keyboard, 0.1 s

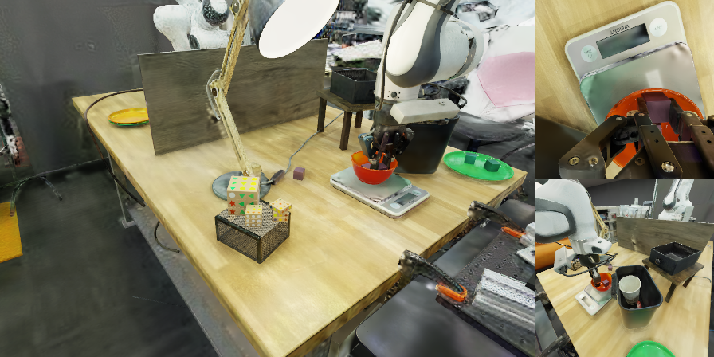R 272 348 673, 0 100 -1, -95 0 -31, 27. Camera 423, 1 49 87, 100 -1 0

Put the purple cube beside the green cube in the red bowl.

> x27
